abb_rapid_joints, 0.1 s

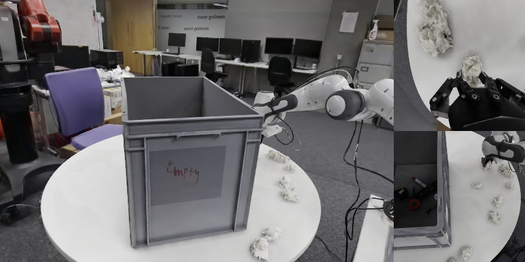R joints -27 68 3 -55 -2 128 -17, 725 -330 27, 7 -1 -100, 14 99 0, 53. Camera 185 886 649, 56 -74 -37, -78 -62 5
MoveAbsJ [-26.8,68.0,3.5,-54.8,-1.7,127.6,-17.0], vmax, fine, tool0;
g_MoveTo 52.6;

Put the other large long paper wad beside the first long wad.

MoveAbsJ [-26.7,67.9,3.2,-55.1,-1.8,127.7,-16.3], vmax, fine, tool0;
g_MoveTo 12.9;
